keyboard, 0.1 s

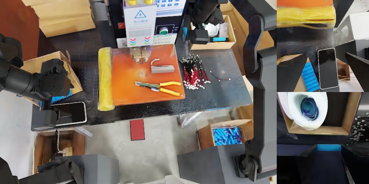R 184 571 475, -20 98 6, 8 7 -99, 46. L -205 515 179, 43 90 2, 4 1 -100, 83. Camera 641, 0 93 37, 100 0 0

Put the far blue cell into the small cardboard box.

R> d9 r8 s5 i1 q6 x10
